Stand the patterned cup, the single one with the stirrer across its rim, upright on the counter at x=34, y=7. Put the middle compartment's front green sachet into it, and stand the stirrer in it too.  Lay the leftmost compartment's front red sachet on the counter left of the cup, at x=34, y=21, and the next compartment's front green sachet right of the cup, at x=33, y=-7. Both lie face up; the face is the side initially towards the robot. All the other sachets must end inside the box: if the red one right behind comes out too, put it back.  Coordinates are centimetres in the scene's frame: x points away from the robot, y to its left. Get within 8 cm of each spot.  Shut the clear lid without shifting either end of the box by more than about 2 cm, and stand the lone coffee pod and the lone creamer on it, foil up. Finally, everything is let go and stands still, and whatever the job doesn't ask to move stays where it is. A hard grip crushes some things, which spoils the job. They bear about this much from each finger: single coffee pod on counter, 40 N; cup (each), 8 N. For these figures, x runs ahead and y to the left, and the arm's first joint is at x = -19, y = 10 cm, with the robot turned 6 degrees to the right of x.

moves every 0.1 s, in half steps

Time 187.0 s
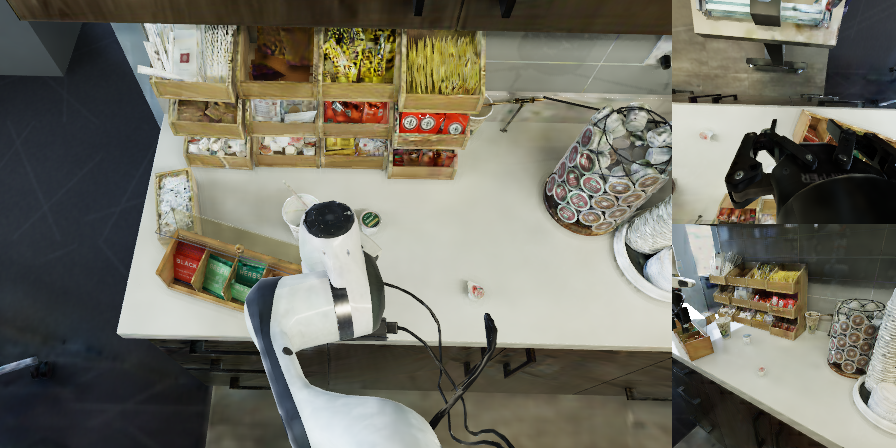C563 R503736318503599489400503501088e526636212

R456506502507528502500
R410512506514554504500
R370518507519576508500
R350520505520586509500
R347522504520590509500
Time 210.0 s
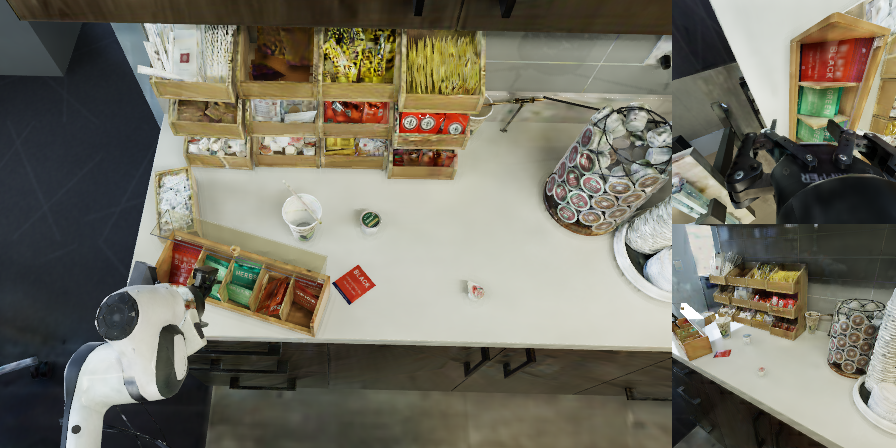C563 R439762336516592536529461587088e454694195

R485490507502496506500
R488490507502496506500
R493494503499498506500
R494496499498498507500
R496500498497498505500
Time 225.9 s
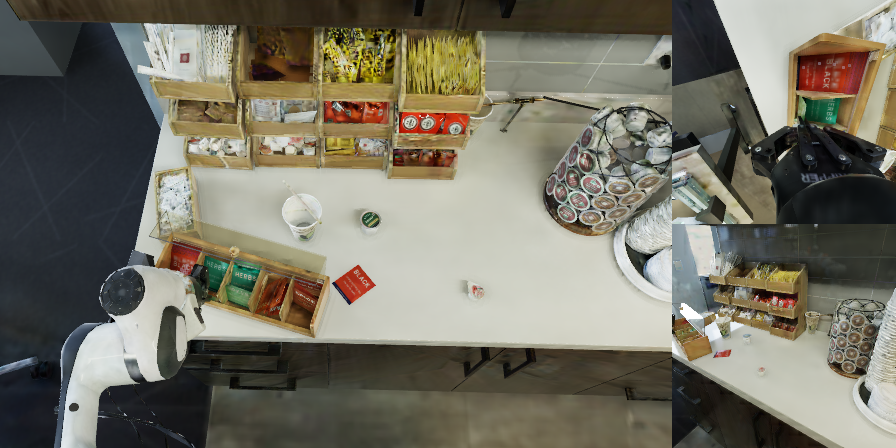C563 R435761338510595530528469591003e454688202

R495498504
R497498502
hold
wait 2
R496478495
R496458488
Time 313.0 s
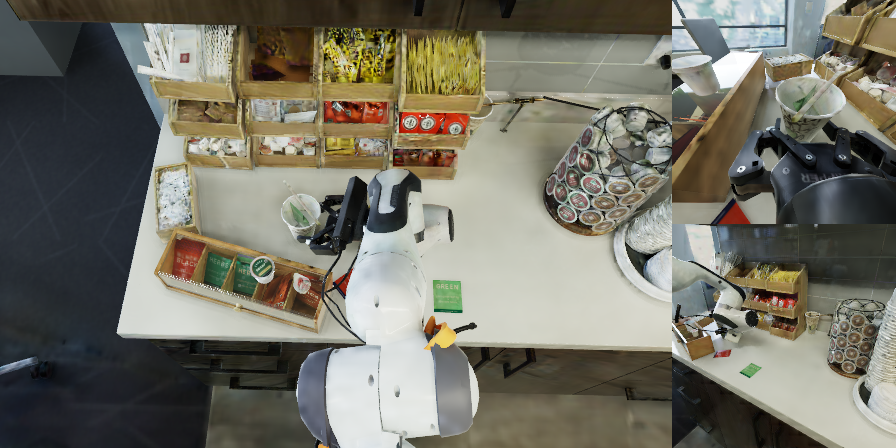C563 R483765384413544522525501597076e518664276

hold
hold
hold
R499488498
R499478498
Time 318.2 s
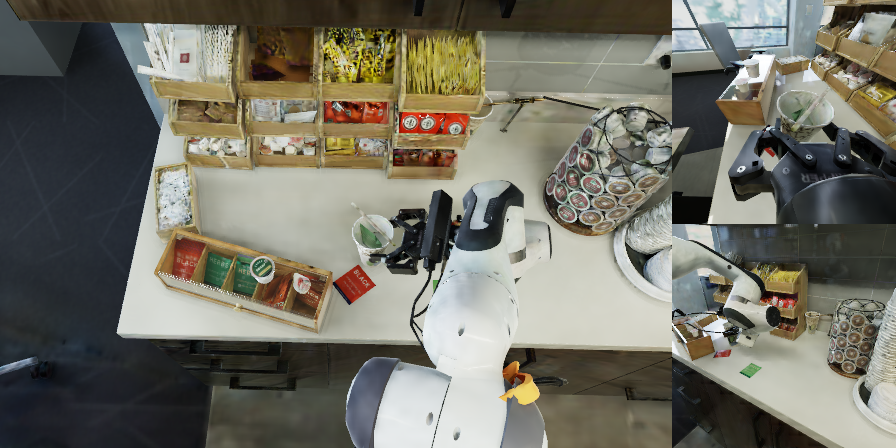C563 R523750367413545521524501597076e533653266

R553484419
R547484424
R549484420
R550486419
R538486432
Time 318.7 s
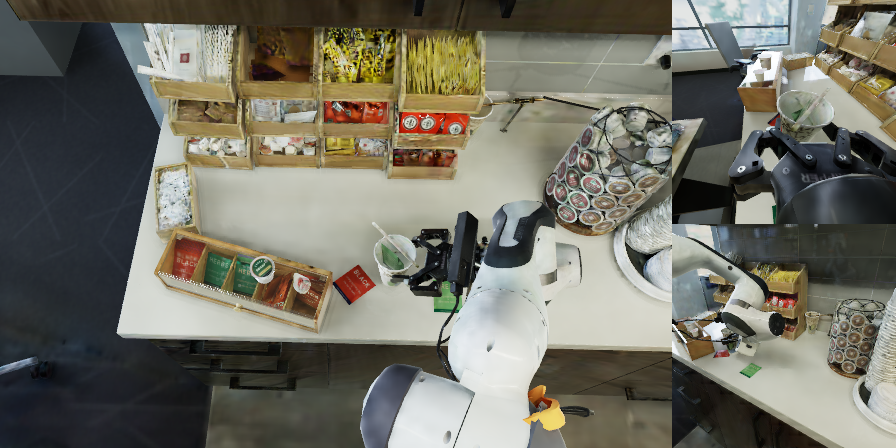C563 R534751355413545521524502597076e536650261

R526498446
R513510459
R502524470
R498534478
R498528484
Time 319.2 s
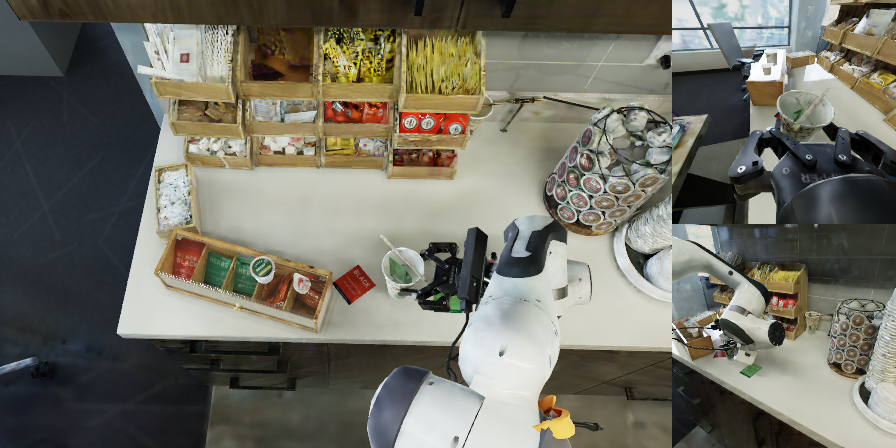C563 R538754348413544521524501597076e538650260

R498530491
R499528496
R499520498
R498520501
R498518504
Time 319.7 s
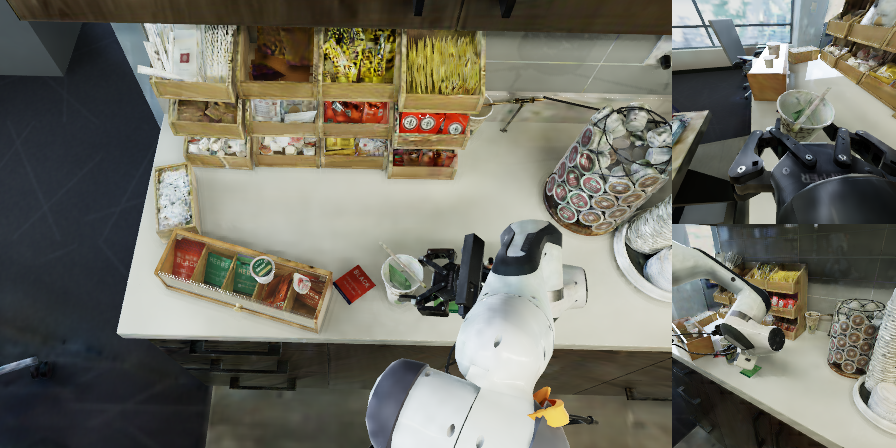C563 R538758347413545520523502597076e538651262

R499516506
R499518506
R499518506
R499518506
R498514507
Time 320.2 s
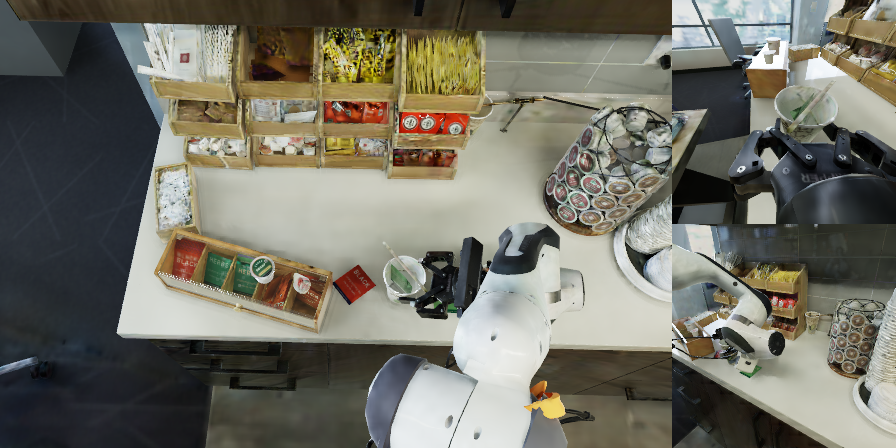C563 R538762347413545520523502597076e538652264

R498508507
R498504507
R501500507
R501500507
R501500507
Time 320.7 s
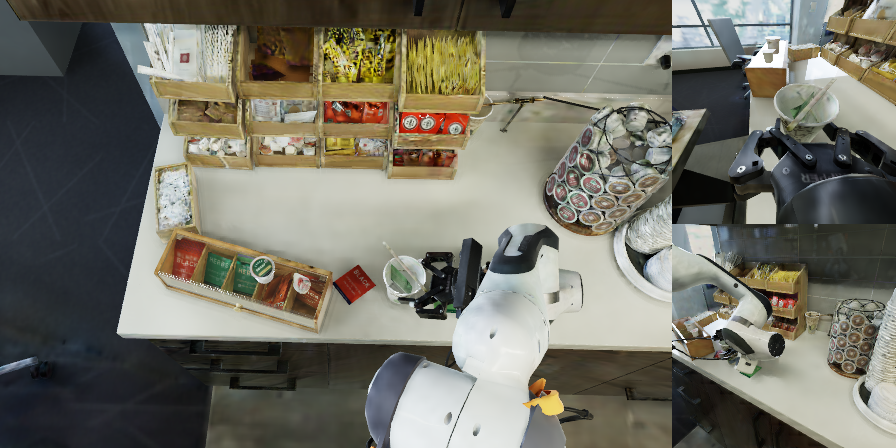C563 R538762347413544521524501597076e538653265

R499500506
hold
hold
hold
hold
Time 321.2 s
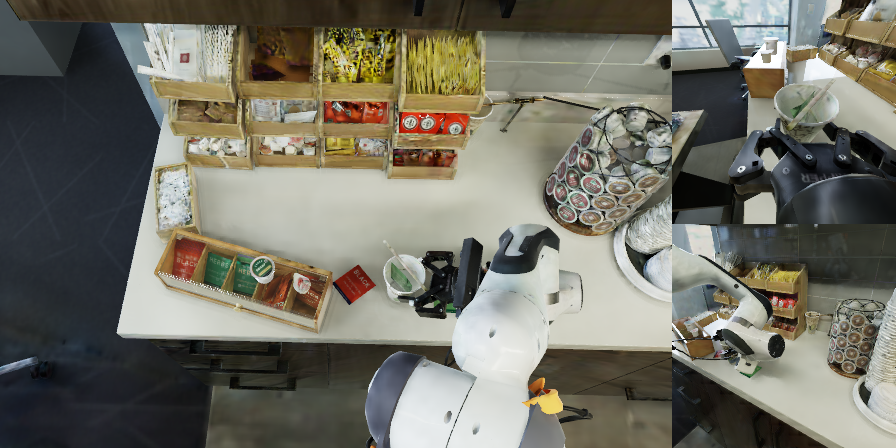C563 R538762348413544522525501597076e538653265

hold
R499500498500500500512
R499500498500500500512
R499500498500500500510
hold
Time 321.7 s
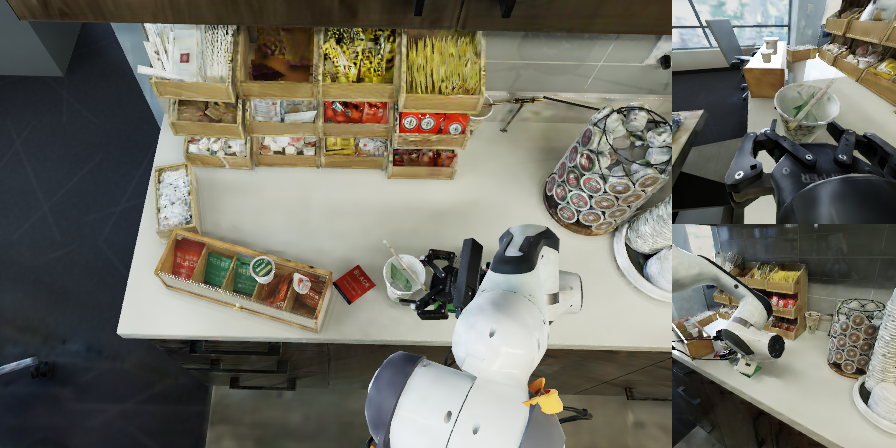C563 R538762348413544522525501597088e538653265

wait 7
R529496492
R557492485
R559492484
R572486478499502498500
R578484476496504498500
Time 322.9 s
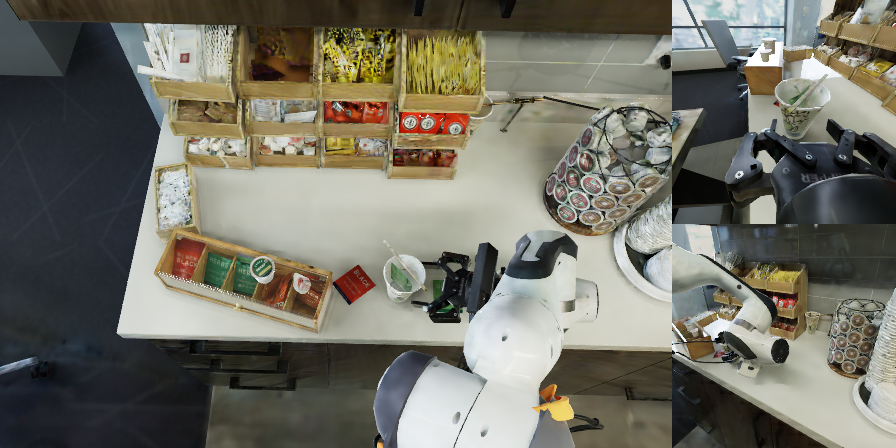C563 R546761346413543526528500596088e540653264

R567470478493514495500
R554454478492524493500
R538438477490534490500
R525424477488544489500
R510418474490548490500
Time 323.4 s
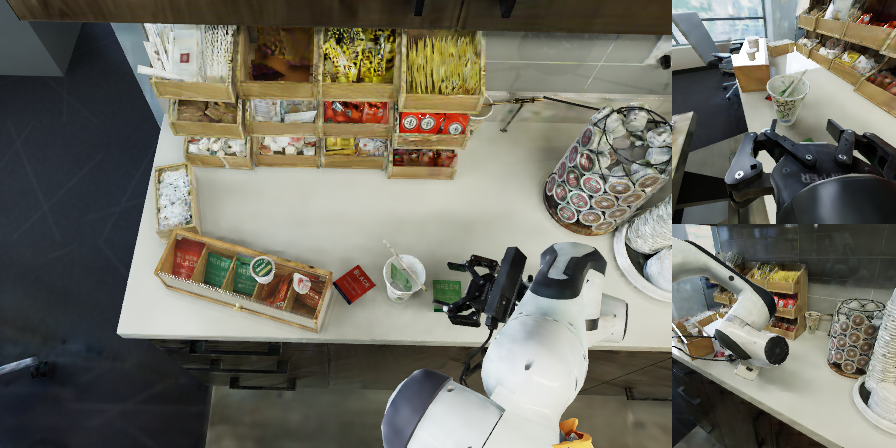C563 R557755345422549539546501589088e541647254

R501416469490550490500
R480428465491550492494
R463438463492550493494
R453454466495540497488
R451466470496530498493
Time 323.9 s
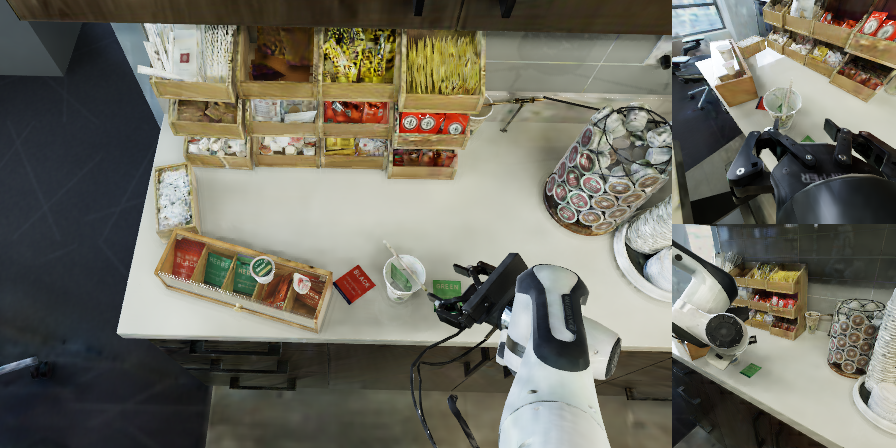C563 R556747343439556556568501573081e542638227

R461476477496522498494
R472482484497520500500
R478484492497518500500
R481486495499518498500
R482486497499516498500
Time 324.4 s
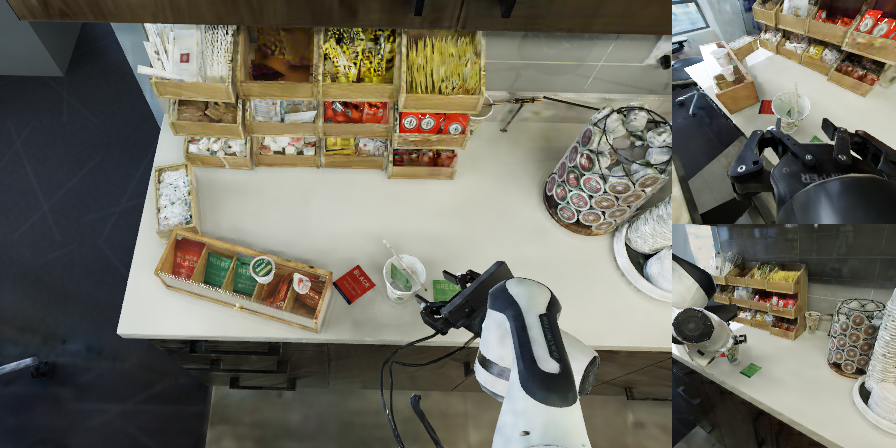C563 R550745340447558562577501564075e543637215

R486486498499512498500
R492486499500508500500
R497486500500506500500
R501486502
R500488503
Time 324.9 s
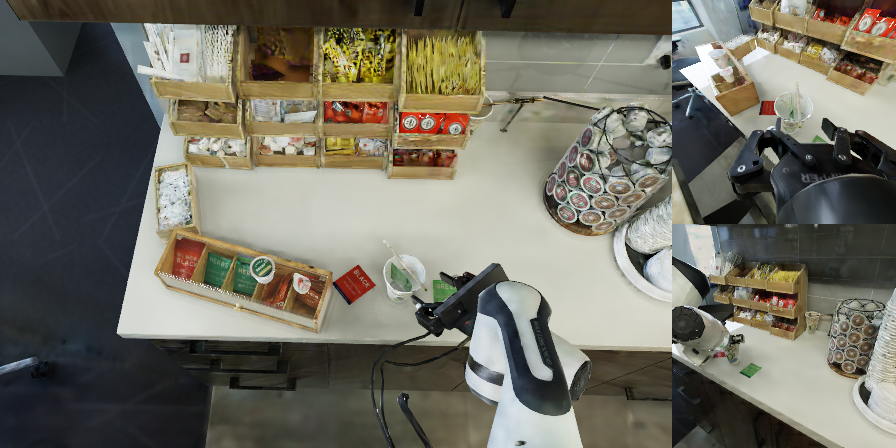C563 R548745339450559563578501562075e543637212

R500488503
R500488503
R498492501
R500496500
hold
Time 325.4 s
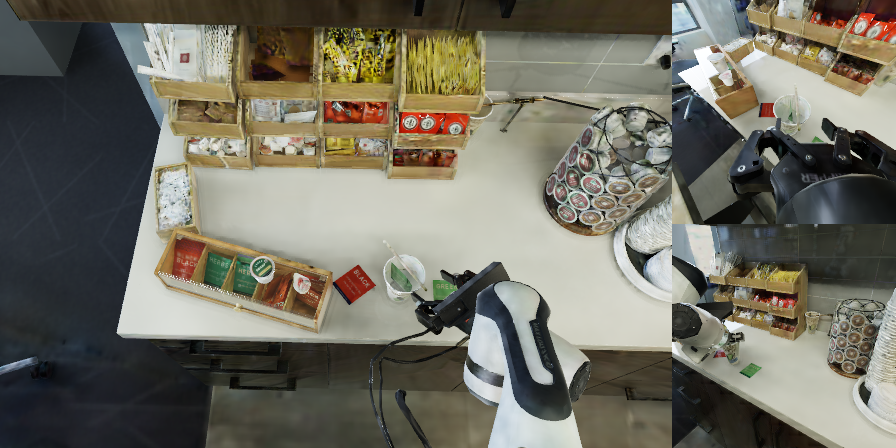C563 R548743340451558564580501561075e543637210

hold
hold
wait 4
R493502511500500500482
R486502521500502500482
R479504532500502500465
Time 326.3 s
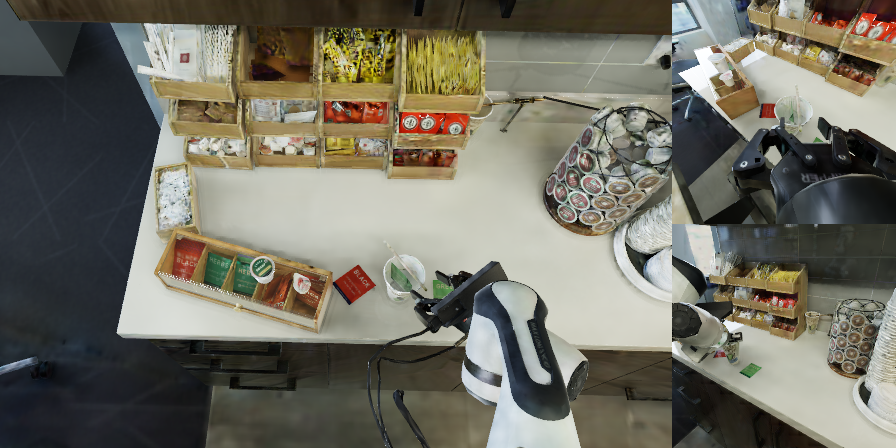C563 R547743340450558564579501561059e543637211

R477504539500504500475
R486504534500504500484
R490510536499502498482
R495514535499502498489
R499516534499502498490
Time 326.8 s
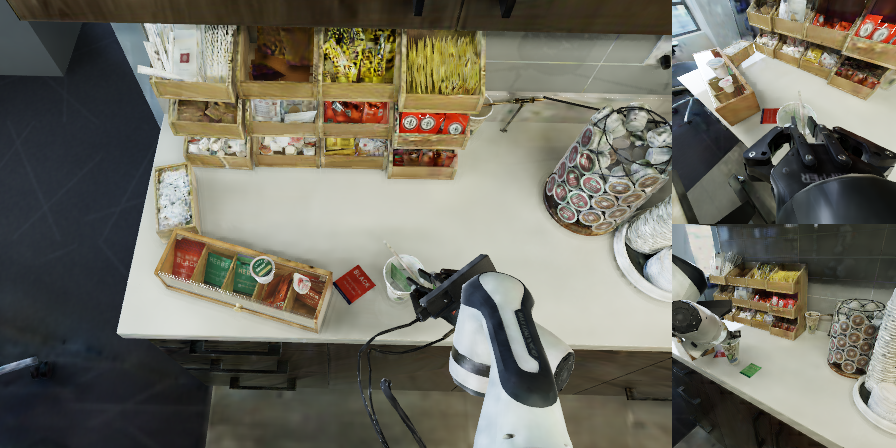C563 R543743344450558564580502560027e543637213

R499520531
R501522527
R501524527
R503524526
R503520523
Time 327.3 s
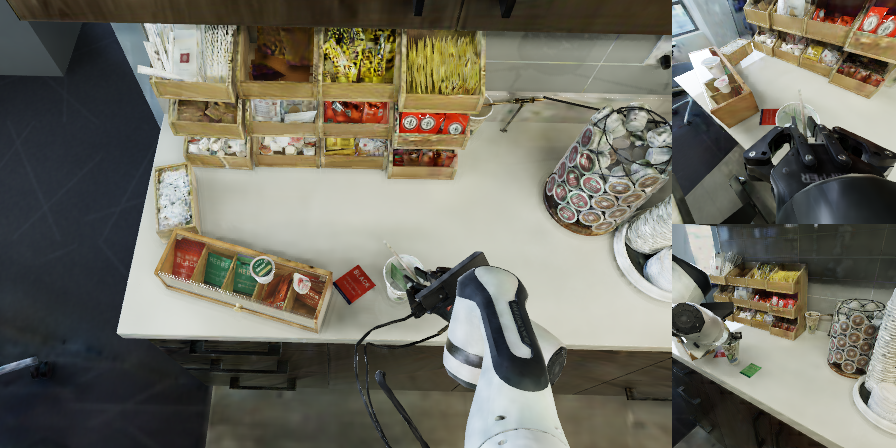C563 R542746346451559564580503559026e542637217

R506518521
R507512518
R507508518
R505504516
R505504516
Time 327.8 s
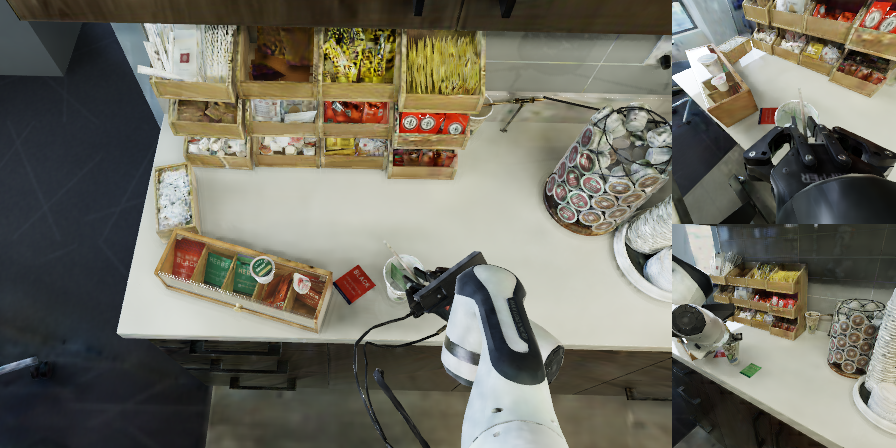C563 R542747346451559564581502559026e541637219

R505504516504500499473
R504504515504500499473
R502504512502500499475
R499502506500498500485
R500504500500498500495
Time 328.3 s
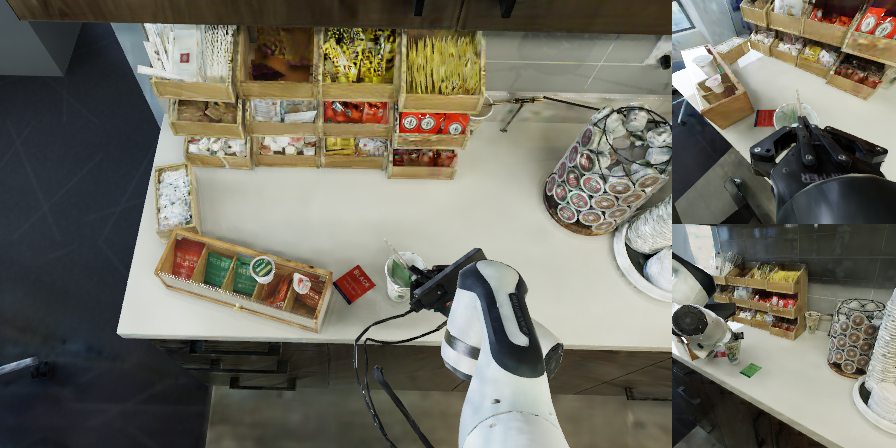C563 R542747348452558565581500559005e540637221

R499506496498498501495
R501506494498500501495
R502504496
R502504496
R502504496
R502504496
R502504496
R502504496
R502504496
R502504496
R502504496
R502504496
R502504496
R500504497
R500494497
R500486497
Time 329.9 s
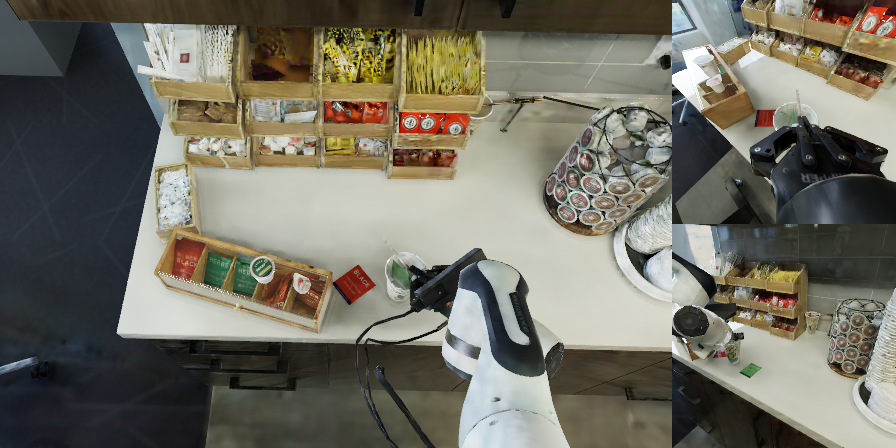C563 R542748348451558565581501559005e540637222

R498464497498500497495
R496444495493500495495
R496426495482500484495
R497422500483502482495
R495408504477502477495
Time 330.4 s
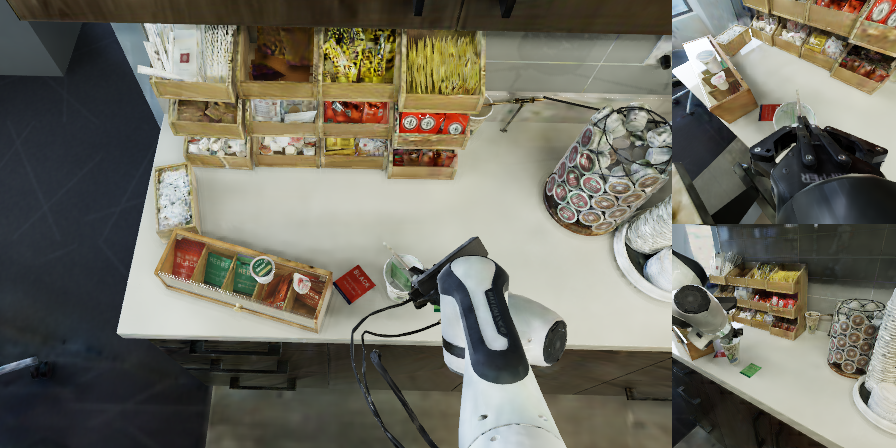C563 R542744347454569556579503561005e540637218

R497418505484504480495
R502410503472504471495
R504402502463504463495
R506398498452504459495
R506396498448504454495
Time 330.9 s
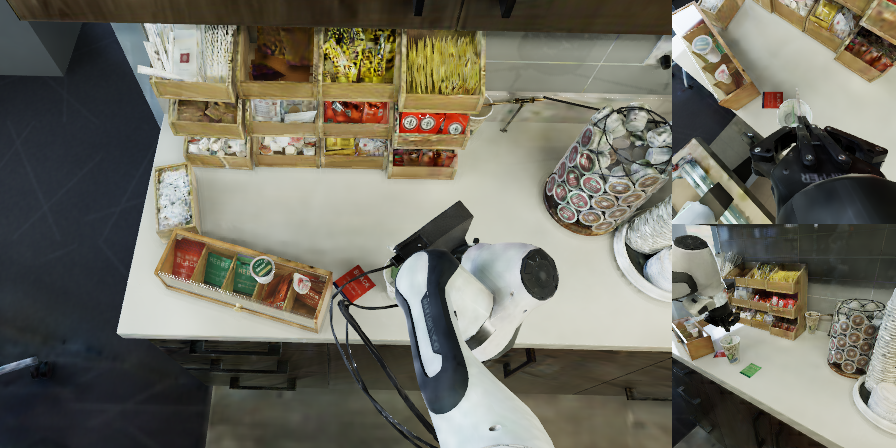C563 R543733345471589534580503561005e536636214

R512406496445504454495
R516420498444504452495
R521440504443504451495
R523454513442502449495
R522470518442502449495
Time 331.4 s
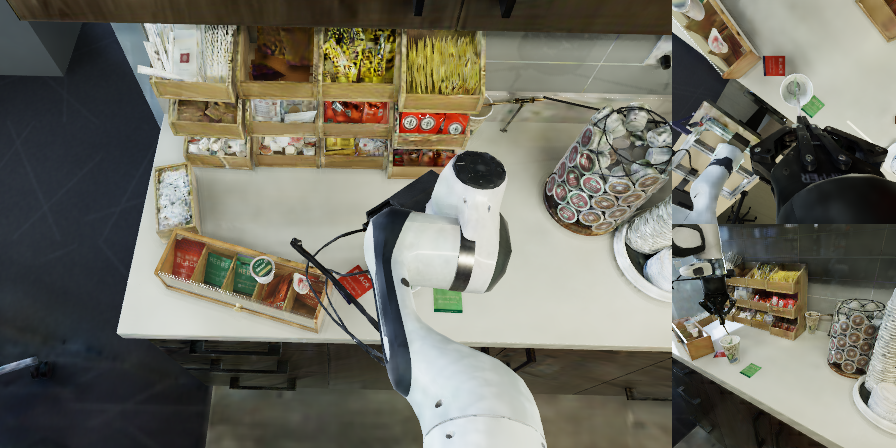C563 R546725338500600496580503559005e532636223

R522478521442502449495
R512480528461502464495
R503476533481500479495
R498470532497500490495
R495462522503500495495
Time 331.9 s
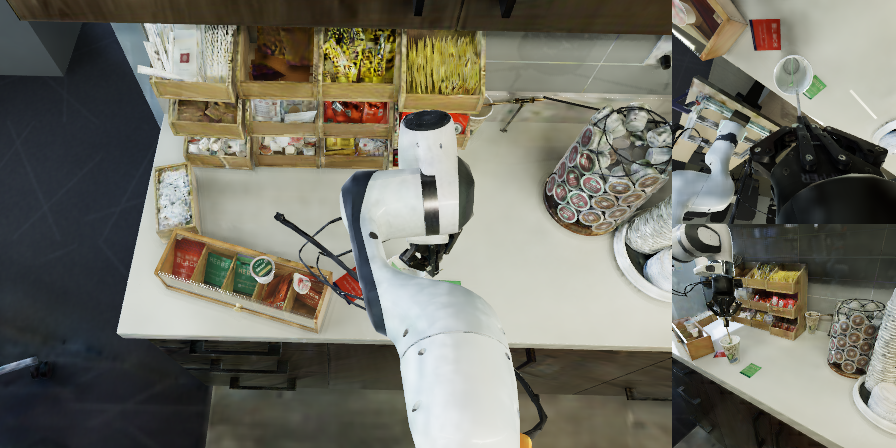C563 R549727340516595472581503558005e531640241

R492456516506500495495
R491458515507498497495
R490466510506498498495
R490478503
R493490498
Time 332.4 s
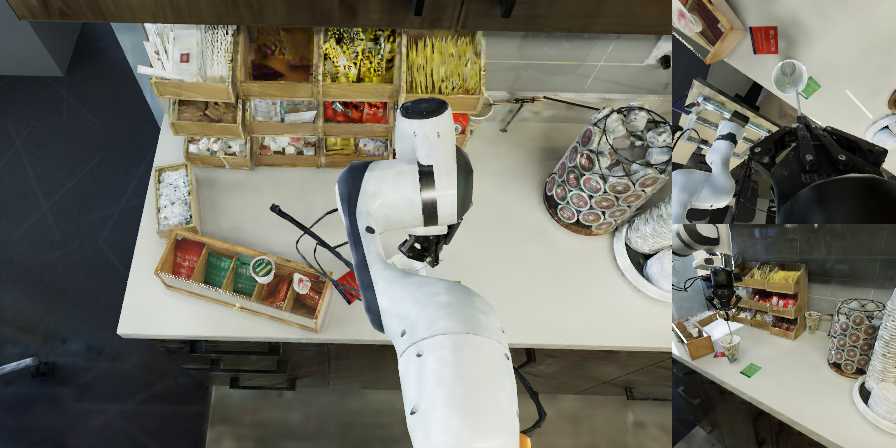C563 R548722342517595475581501559005e531640241

R499498496
R501502494
R502506496
R502506496
R502506496
R502504496
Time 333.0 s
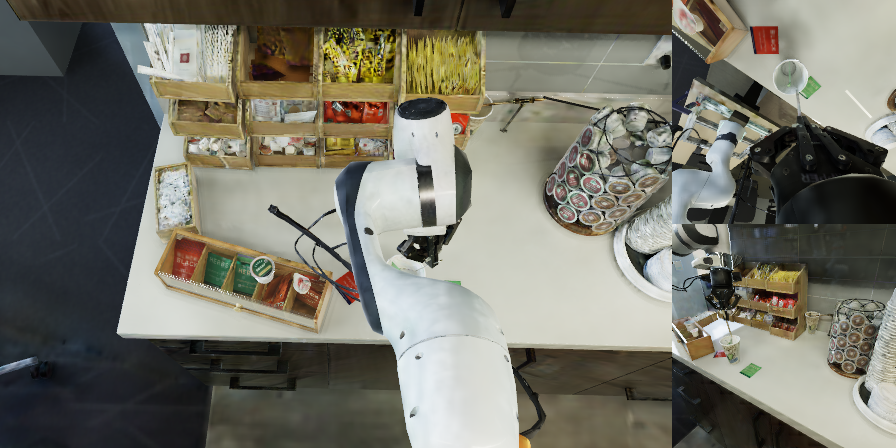C563 R548722342518595475581501559005e531640241

hold
hold
hold
hold
hold
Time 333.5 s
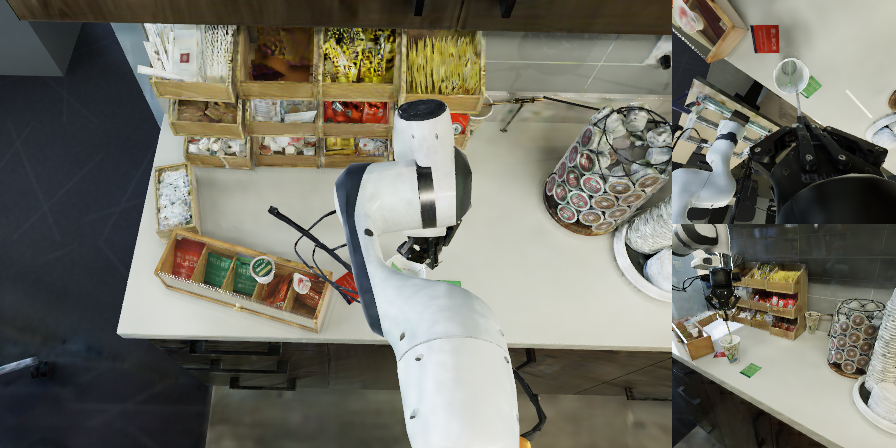C563 R548722341518595475581501559005e531640240

hold
R501502504
R501502504
R501522507
R500544513
R497566515
R494580518
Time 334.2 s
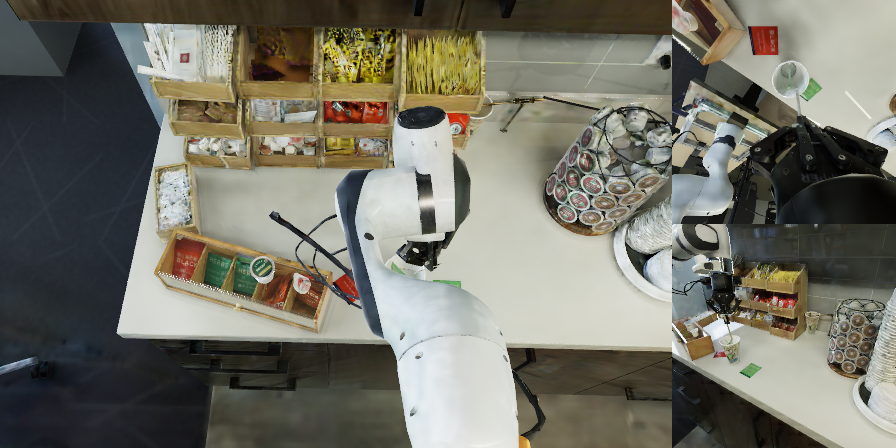C563 R548727342518595476581500559005e531640241

R491590520
R487590523
R486580521
R485568520
R485554520
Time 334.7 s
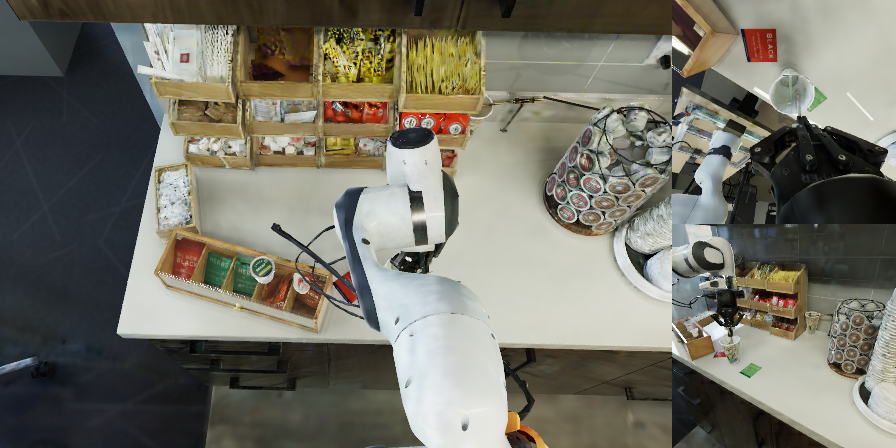C563 R547741344517595475581500559005e531641245

R485542517
R487534516
R488528514
R490526513
R490526513
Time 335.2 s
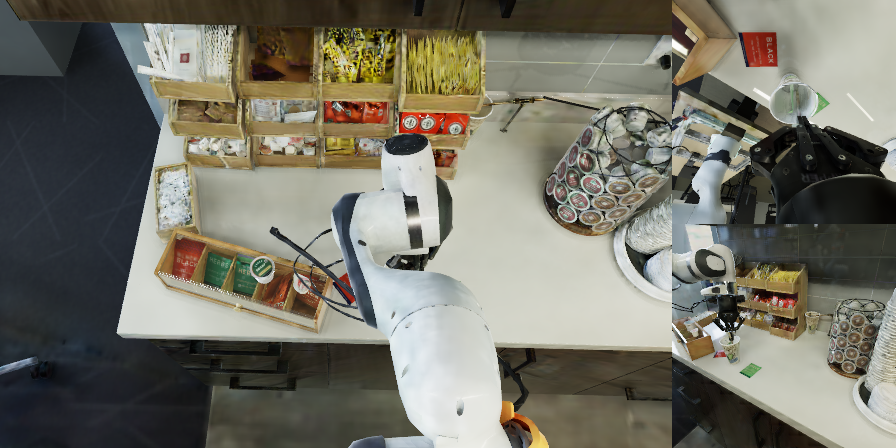C563 R546746345517595476581500559005e530642248

R490528513
R490528513
R490524513
R492518512
R493512511
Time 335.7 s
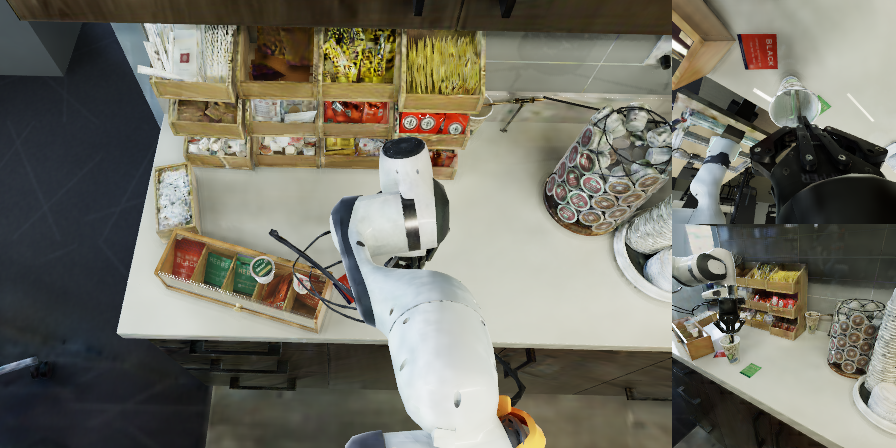C563 R545749345517595475581500559005e530643249

R493510511
R493508511
R495508509
R497506510
R499502508
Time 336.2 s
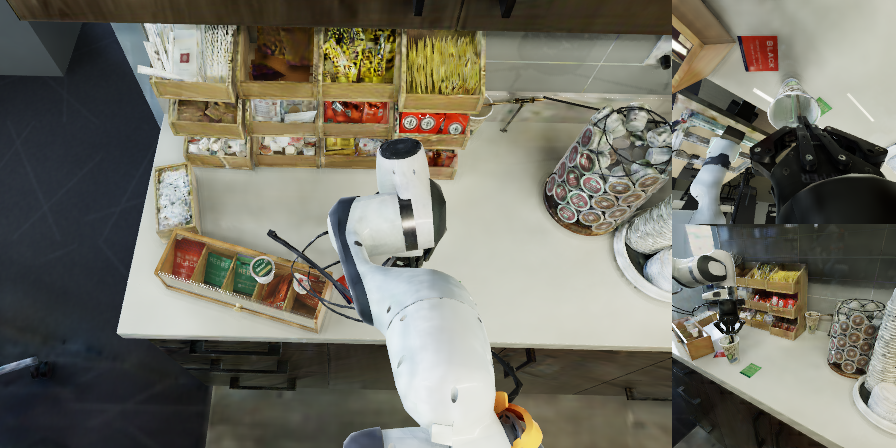C563 R544750346518595475581500559005e530643250

R501498507
R501498504
hold
hold
R498498497
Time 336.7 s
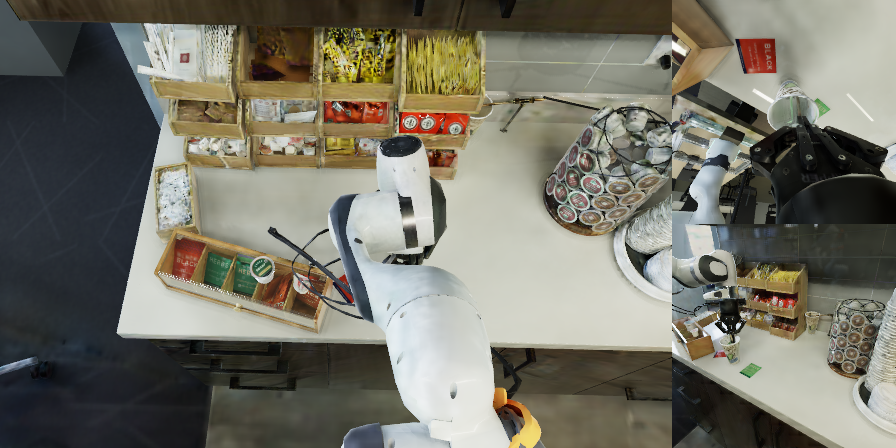C563 R544750347518595476581500559005e530644251

R498498497
R499498496
R499498496
R499498496
R499498496
R499498496
R499498496
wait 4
R499498498500500500514
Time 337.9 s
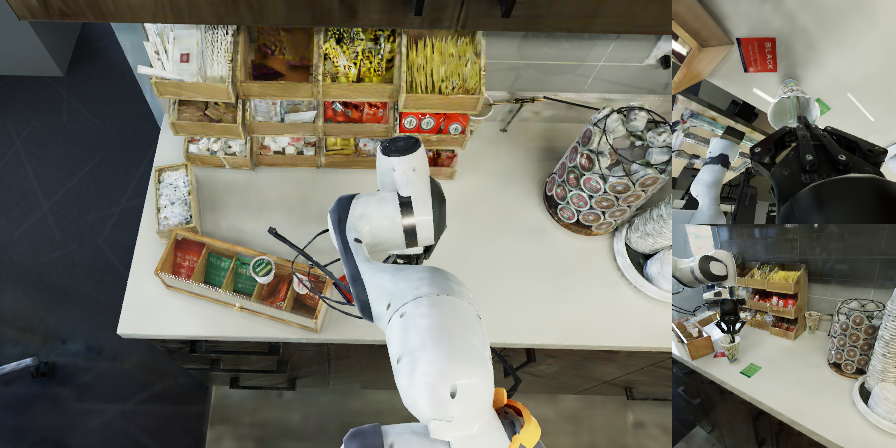C563 R544750347518595475581500559005e530644251

R499498498500500500508
R499498498500500500508
R499500498
R499500498
hold
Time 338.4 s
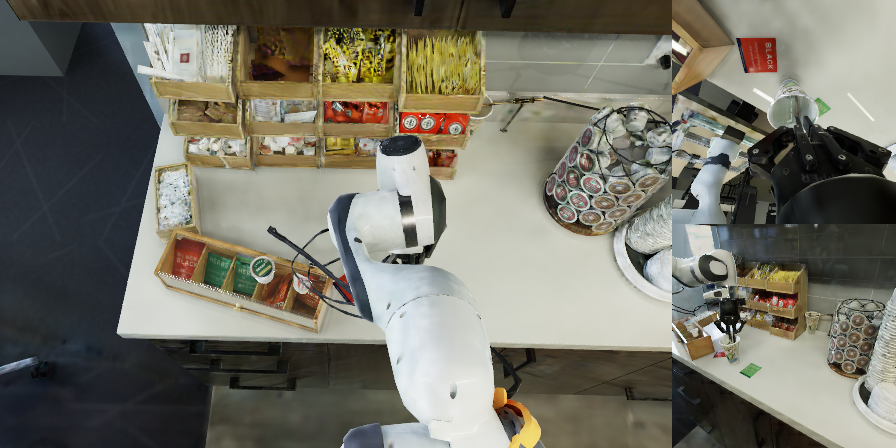C563 R544750347518595475581500559013e530644251

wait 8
R498480501
R497460502
R495438507500500500513
R493422511502500499513
R493410513501500502540
R491406515501500502533
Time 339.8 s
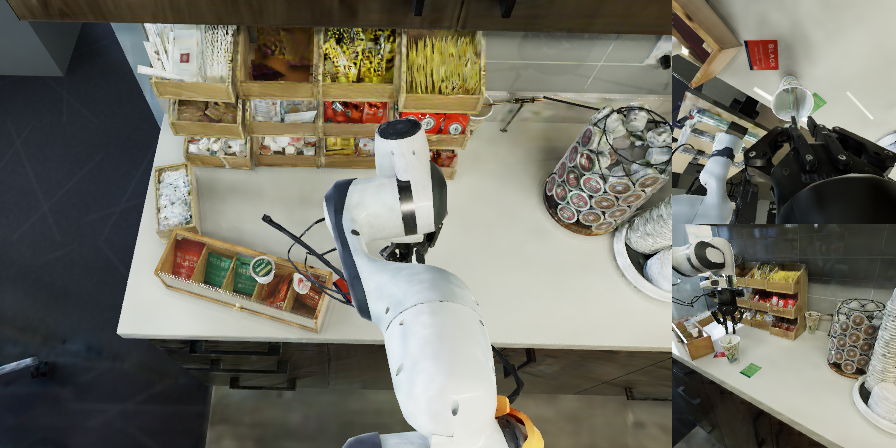C563 R543738347518595475581500558030e529643249

R492402516500498500540
R494402518500498500540
R497432515500498500540
R500464513500498500537
R505490509498496501528
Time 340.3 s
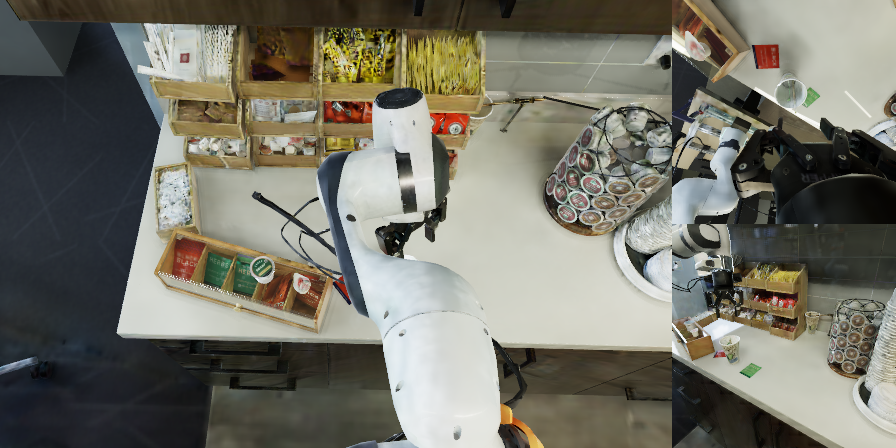C563 R541724349518595476582499558074e529642247

R505502506498496501519
R505504506498498501510
R505504506
R503504507
R502502509
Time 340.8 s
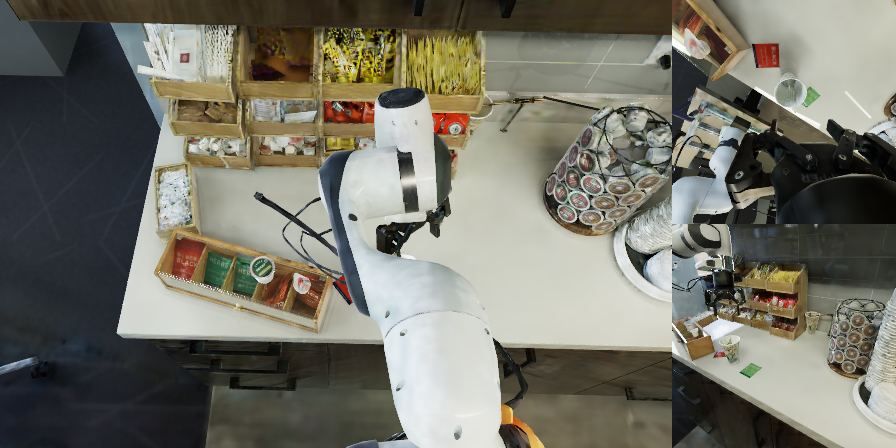C563 R542724349518595475581500558088e529642247

R501502507
R499502506
hold
hold
hold
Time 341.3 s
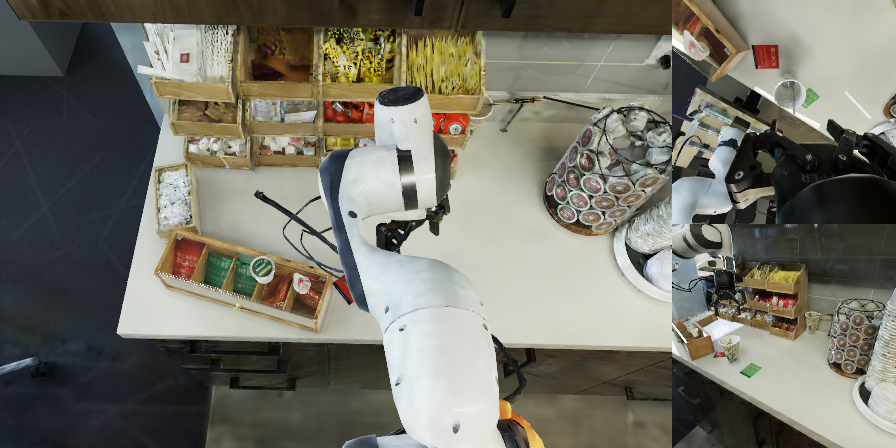C563 R542725350518595475581500559088e529643248

hold
hold
hold
hold
hold
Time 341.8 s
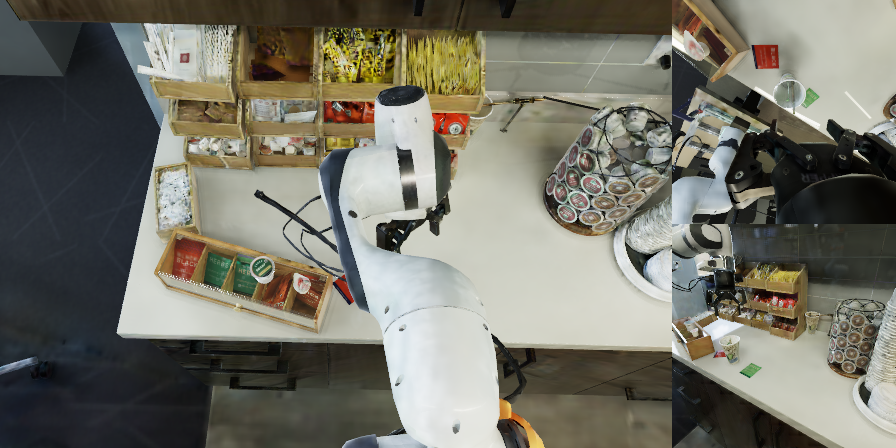C563 R542724350518595475581500558088e529643248

hold
hold
hold
hold
hold
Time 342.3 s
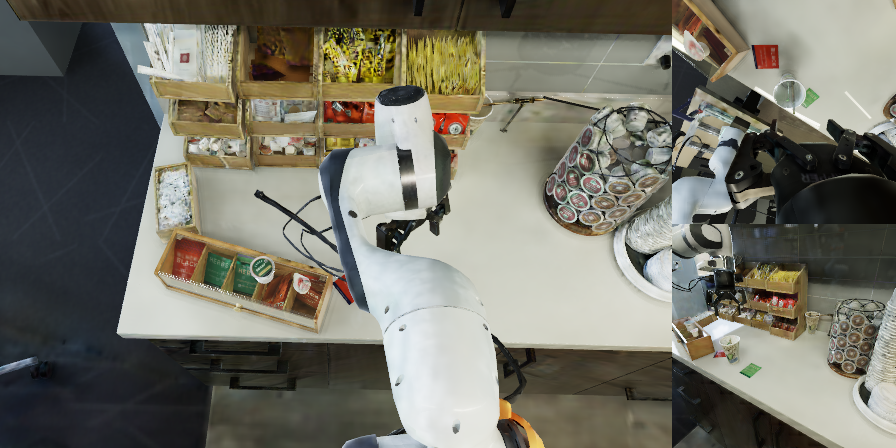C563 R542724350518595475581500558088e529643248

hold
hold
hold
hold
hold
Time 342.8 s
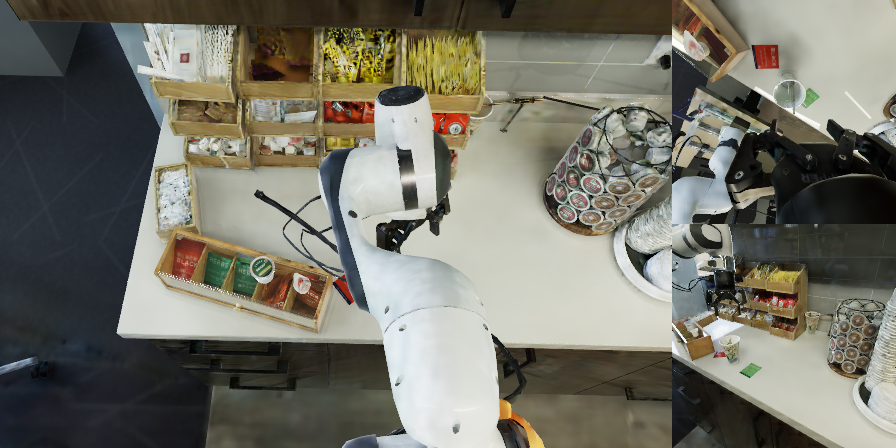C563 R542724350518595475581500558088e529643248

done
